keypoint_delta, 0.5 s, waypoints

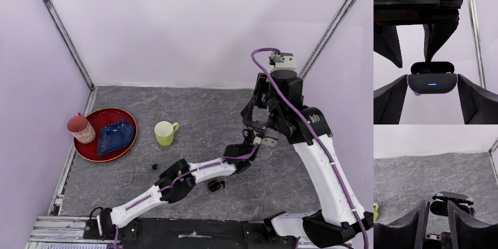R 247 528 466, 6 38 92, 100 2 -8, 31. L 268 569 454, 24 -77 59, 97 13 -22, 68. Camera 939, 1 84 54, 100 -1 0

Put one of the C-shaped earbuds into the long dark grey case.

R501498502509502501509500498 L498499500474496507519504497
